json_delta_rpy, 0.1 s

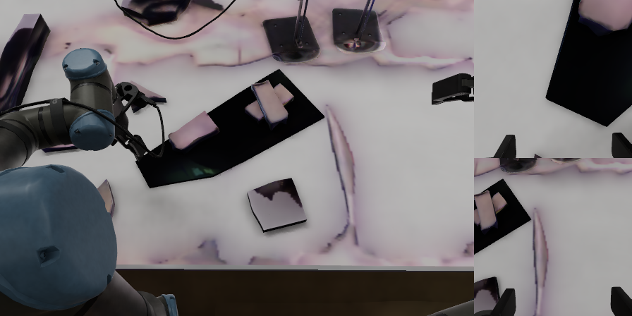R 378 -371 421, 48 1 -88, -2 -100 -2, 88. L 479 306 98, 0 0 -100, -52 -86 0, 88. Camera 1 -1 862, 51 1 -86, 1 -100 -1

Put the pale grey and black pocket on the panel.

{"left": {"position": {"x": -36.3, "y": 20.3, "z": -5.5}, "rotation": {"roll": 0.1, "pitch": 0.0, "yaw": 3.5}}}
